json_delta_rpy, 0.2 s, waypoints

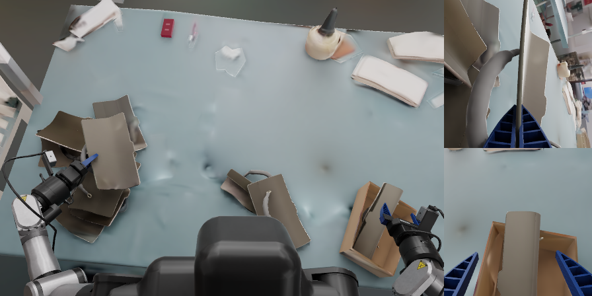R 265 -564 204, 78 -19 -60, -33 -93 -13, 89. L 461 437 180, 80 -47 -38, 14 -47 87, 3. Camera 13 16 1252, 41 -1 -91, 0 -100 1

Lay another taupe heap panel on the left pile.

{"right": {"position": {"x": 0.2, "y": -0.1, "z": -0.1}, "rotation": {"roll": 0.0, "pitch": 0.1, "yaw": 0.0}}, "left": {"position": {"x": -11.2, "y": 61.2, "z": -9.2}, "rotation": {"roll": -2.2, "pitch": -0.4, "yaw": 9.9}, "grip": 0.00}}
